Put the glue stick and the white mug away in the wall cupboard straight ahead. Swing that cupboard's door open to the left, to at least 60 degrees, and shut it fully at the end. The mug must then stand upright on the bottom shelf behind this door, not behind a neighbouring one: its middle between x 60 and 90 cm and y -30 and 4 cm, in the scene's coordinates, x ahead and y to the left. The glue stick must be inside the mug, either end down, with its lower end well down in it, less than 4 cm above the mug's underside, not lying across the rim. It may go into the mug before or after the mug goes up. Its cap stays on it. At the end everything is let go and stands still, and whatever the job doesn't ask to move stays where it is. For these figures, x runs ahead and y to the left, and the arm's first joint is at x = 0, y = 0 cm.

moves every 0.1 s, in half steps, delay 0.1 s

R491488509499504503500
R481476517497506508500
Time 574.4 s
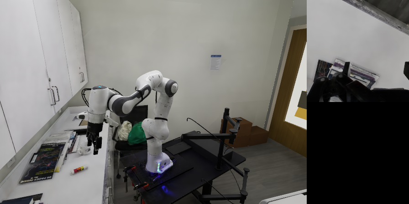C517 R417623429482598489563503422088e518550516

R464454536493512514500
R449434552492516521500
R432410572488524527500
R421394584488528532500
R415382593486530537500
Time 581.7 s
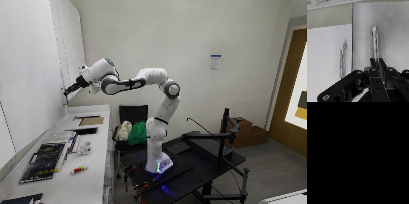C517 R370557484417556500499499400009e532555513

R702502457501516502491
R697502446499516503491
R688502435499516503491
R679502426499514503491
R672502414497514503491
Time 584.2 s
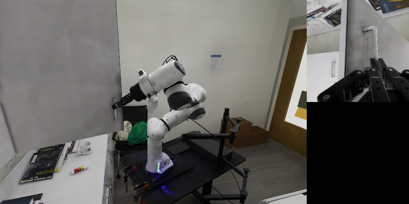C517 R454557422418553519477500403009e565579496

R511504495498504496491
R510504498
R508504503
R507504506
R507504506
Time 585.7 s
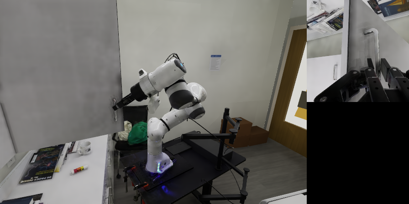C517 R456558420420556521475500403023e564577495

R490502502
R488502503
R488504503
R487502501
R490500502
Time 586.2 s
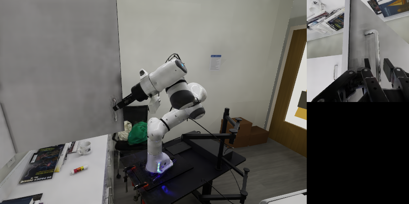C517 R456558420420556521475500403028e564578495

R495498502
hold
R518496496
R538494492
R566496496502494499500
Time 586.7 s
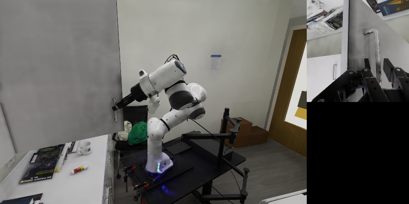C517 R456558420419555520476499403028e565578497

R593500502501490497500
R606516536502474490500
R608528570501460487500
R579544603504446479500
R549556618506440475500
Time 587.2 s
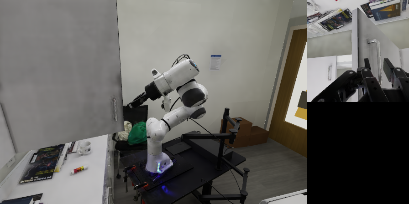C517 R473559426419558505492499400028e568583513

R494562619510436474500
R454566613512436473500
R419568609514438472500
R403566605516438471500
R395568604517440470500
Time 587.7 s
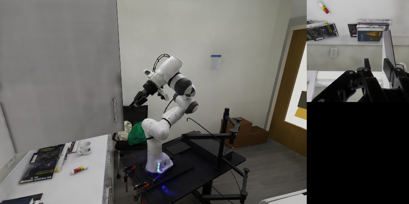C517 R468568448433572481527500404028e563588544

R392568606520442471500
R391580599520448471500
R393588594522452470500
R397604583524462471500
R398614576528470470500
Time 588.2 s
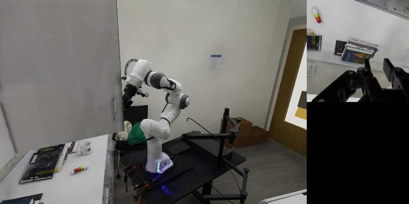C517 R445585469461586468560497420028e549586559

R402626566530480469511
R404632561533488470511
R406638553535496471513
R403640548533500472500
R400642547534502474508
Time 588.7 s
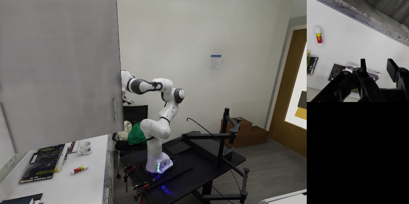C517 R431609478480595476566495425042e539578558

R397644549534502474500
R394644552534502474508
R393646555534504474500
R391646555536504473508
R388644557536502473500
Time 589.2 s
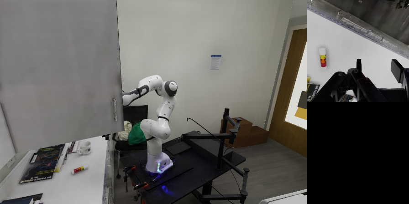C517 R417638484498600491564494424053e523562546

R383642557538502472508
R378642555537502470500
R375640549537502470512
R369640546535500471509
R357628538534500474507
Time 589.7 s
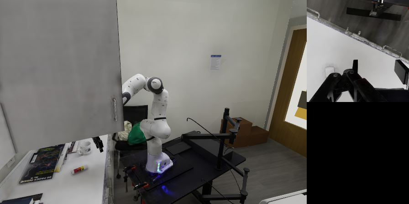C517 R403665492516599506561495421067e496551521

R348620529533498476500
R338602516530498480500
R334590507525496482500
R340570495520496482500
R346554484515496485500
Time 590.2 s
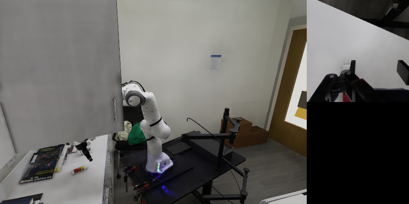C517 R377686495527594520560500420070e464562487

R359538478511498486500
R370528473508498488500
R395520477504498489500
R414516479502498490500
R445512485500498491500
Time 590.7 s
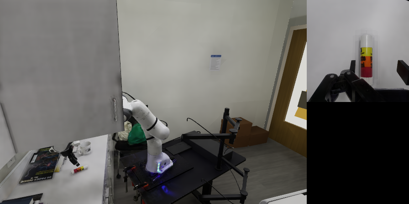C517 R358691492530592525559502420070e448578477

R466508489500498491500
R483504492499498492500
R491502491499498492500
R496500491497498493500
R499500492497498493500
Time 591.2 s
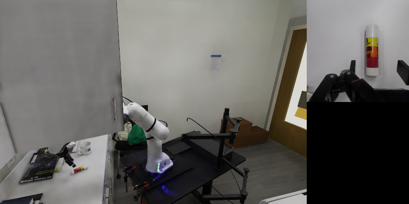C517 R353692492531591526560502420070e443584477

R498502495
R497502497
hold
hold
hold
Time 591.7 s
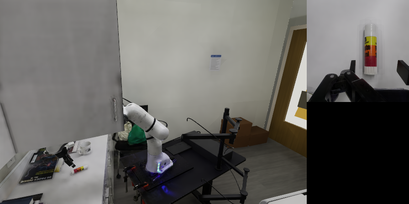C517 R352693491534591525560499420070e441586478

hold
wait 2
R503518503500502500496
R505540506
R506556508501504502489
R504564509501504502493
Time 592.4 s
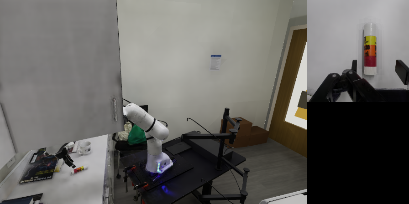C517 R353695491535591525560499420065e440587477

R501562508502504504494
R501552506
R498540505
R499532503500504504500
R499526503500504504500
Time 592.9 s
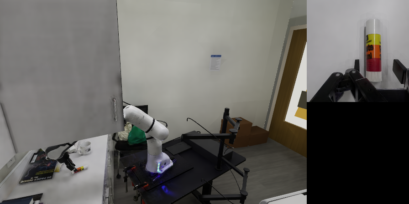C517 R353704492536590525560498420059e438591477

R499524503501504506500
R496526502501502506500
R498526501501502506500
R500524500500504504500
R499518503500504504500
